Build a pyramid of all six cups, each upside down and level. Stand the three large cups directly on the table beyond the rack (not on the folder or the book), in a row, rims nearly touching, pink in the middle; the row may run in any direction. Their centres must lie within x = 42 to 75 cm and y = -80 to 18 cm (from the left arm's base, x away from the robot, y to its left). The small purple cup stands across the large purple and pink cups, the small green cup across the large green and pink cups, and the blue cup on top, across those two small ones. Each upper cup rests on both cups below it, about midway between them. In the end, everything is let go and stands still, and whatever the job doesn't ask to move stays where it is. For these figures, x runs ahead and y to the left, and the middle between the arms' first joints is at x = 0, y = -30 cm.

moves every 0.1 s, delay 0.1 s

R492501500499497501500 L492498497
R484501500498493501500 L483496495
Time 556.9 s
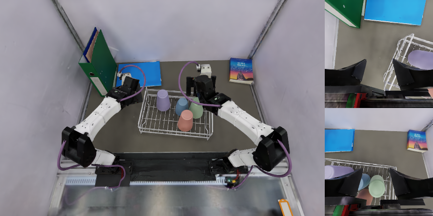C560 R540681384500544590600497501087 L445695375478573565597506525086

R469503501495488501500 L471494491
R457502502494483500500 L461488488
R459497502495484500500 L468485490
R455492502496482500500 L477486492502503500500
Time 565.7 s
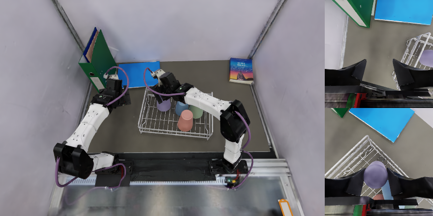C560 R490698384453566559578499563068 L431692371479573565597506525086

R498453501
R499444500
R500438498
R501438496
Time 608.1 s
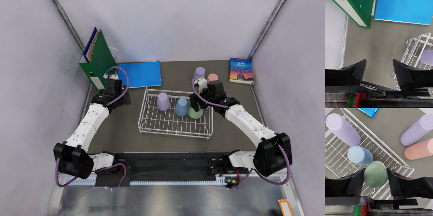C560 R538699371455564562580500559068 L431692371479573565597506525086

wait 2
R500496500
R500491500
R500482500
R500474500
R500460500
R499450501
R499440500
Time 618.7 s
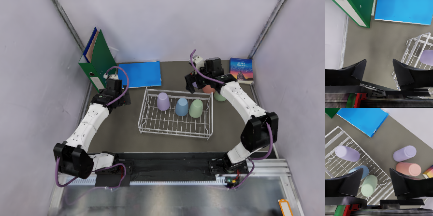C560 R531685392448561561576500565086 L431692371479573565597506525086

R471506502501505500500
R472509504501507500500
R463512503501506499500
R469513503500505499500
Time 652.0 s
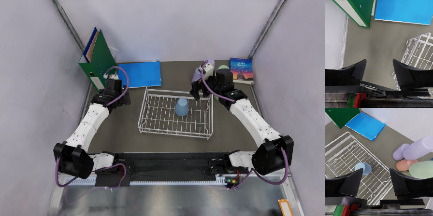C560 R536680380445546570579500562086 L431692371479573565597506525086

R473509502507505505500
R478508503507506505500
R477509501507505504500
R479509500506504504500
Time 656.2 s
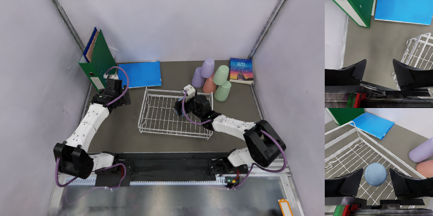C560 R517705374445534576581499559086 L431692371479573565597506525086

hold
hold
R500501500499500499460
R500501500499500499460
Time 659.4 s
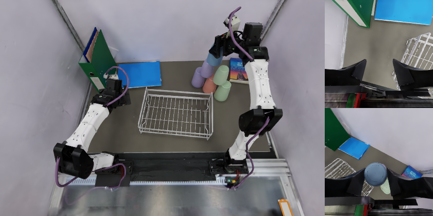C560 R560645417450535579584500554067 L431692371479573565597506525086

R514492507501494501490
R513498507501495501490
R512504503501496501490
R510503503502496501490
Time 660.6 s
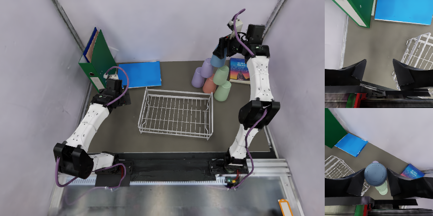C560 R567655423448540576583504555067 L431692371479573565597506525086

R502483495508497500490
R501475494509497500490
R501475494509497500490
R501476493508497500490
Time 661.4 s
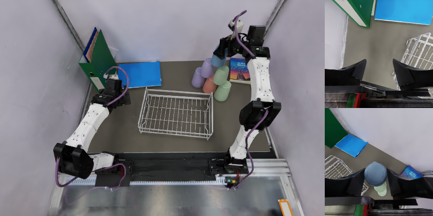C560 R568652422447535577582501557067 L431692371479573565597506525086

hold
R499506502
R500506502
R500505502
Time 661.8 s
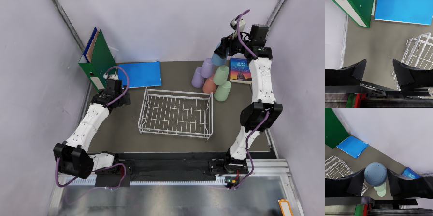C560 R568650422445533577581500558067 L431692371479573565597506525086

R500505502
R500504502
R500504501
R500504502
R501504501
R501504501
R501504501
R500504501
R500504501
R501504501
R501504501
R501504501
R500503501
R500502501
hold
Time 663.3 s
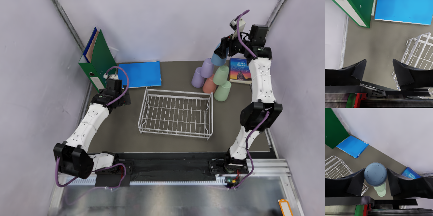C560 R568651422445533577581500558067 L431692371479573565597506525086

hold
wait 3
R501502499
R502506499
R502509499
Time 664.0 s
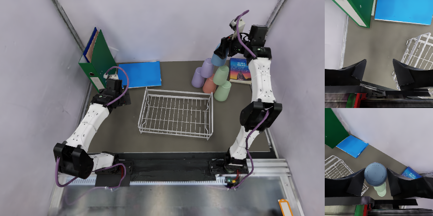C560 R568652422445534576581501558067 L431692371479573565597506525086

R501508499
R501500499504500499490
R501493499505500499490
R501491497505500499490
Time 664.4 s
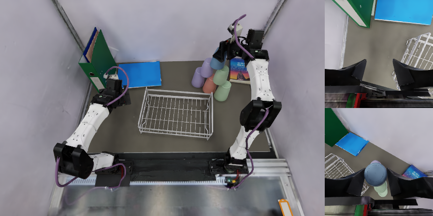C560 R568658422445537575581504558067 L431692371479573565597506525086

R501492495504500499490
R501493495504500499490
R501494495503500499490
R501493495503500499521
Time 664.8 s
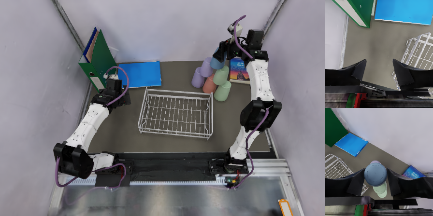C560 R568658423445536576581503558067 L431692371479573565597506525086

R501493495502500499521
R501493495502500499519
R501492495
R501492495
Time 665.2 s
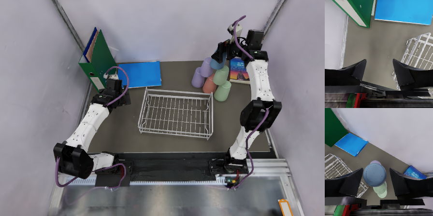C560 R568659423445536575581503558086 L431692371479573565597506525086

R500492495
R501492497
R504490493
R507489491
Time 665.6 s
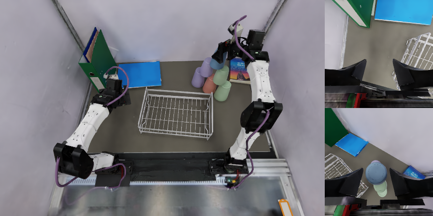C560 R568657421445535576581501558086 L431692371479573565597506525086

R514482481
R518474471
R520466463
R519458459501497502500
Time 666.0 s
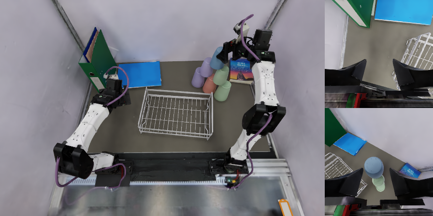C560 R574653417448536578583500555086 L431692371479573565597506525086

R513461463501495502500
R507470467499495502500
R498484479498494502500
R493497487496494503500
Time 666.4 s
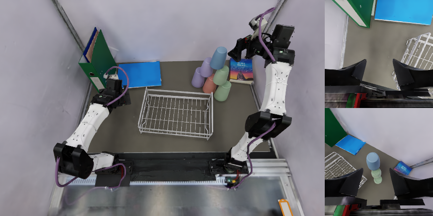C560 R582640408450533580584497554086 L431692371479573565597506525086

R491503493496495503500
R492502496497496503500
R493499498499496503500
R494499499499496502500
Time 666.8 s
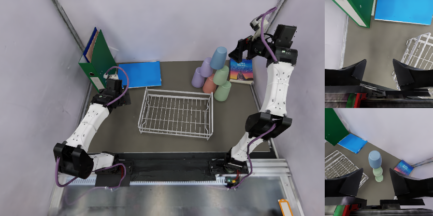C560 R581640405448535578583499555086 L431692371479573565597506525086

R495498499500497502500
R496499501
R498504503
R500505503
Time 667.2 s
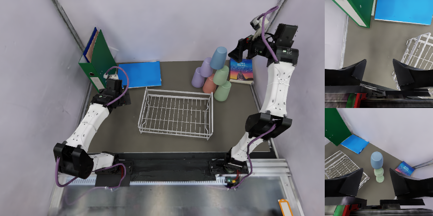C560 R580638404446533577582499558086 L431692371479573565597506525086

R501505503
R501506503
R501506503
R501505503
R501505503
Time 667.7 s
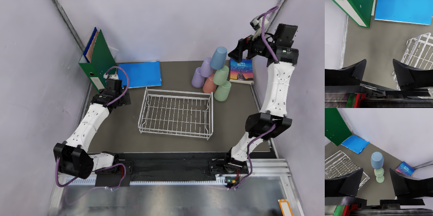C560 R580639404445533577582500558086 L431692371479573565597506525086

R501504502
R501503502
R501502501
hold
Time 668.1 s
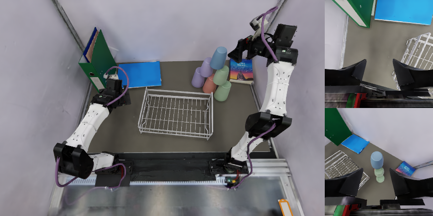C560 R580640405445534577581500558086 L431692371479573565597506525086

hold
hold
hold
hold
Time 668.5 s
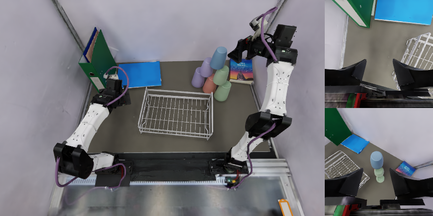C560 R580640405445534577582500558086 L431692371479573565597506525086

hold
hold
hold
hold
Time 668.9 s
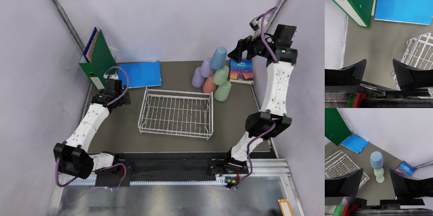C560 R580640405445533577582500558086 L431692371479573565597506525086

hold
hold
hold
hold
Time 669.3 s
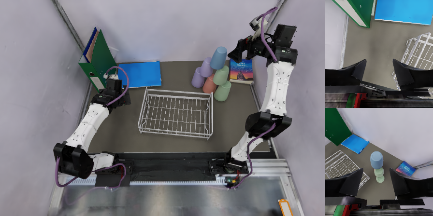C560 R580640405445533577582500558086 L431692371479573565597506525086

hold
hold
hold
hold
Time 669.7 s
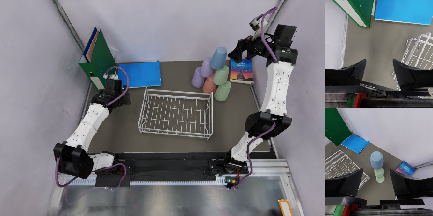C560 R580640405445533577582501558086 L431692371479573565597506525086

done
